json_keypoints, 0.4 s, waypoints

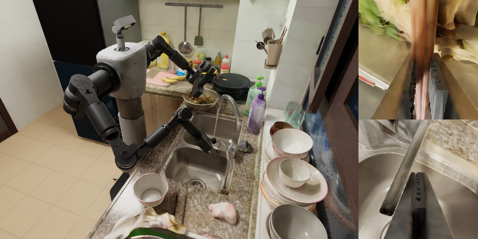R 637 -213 49, 72 3 -69, 32 -90 29, 0. L 320 346 58, -56 15 -81, 29 -89 -36, 10. Camera 746 -1068 842, -28 78 -56, 94 34 0
{"right": {"points": [550.2, -216.8, 132.3, 633.3, -203.8, 46.1, 639.7, -221.8, 51.9]}, "left": {"points": [387.7, 327.9, 155.6, 324.3, 332.8, 52.7, 315.8, 359.4, 63.7]}}

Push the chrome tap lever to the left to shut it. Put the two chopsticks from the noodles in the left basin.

{"right": {"points": [530.3, -235.7, 148.3, 613.5, -221.1, 62.5, 620.3, -238.9, 68.4]}, "left": {"points": [393.5, 326.0, 185.4, 328.8, 335.4, 84.3, 323.1, 353.1, 91.6]}}
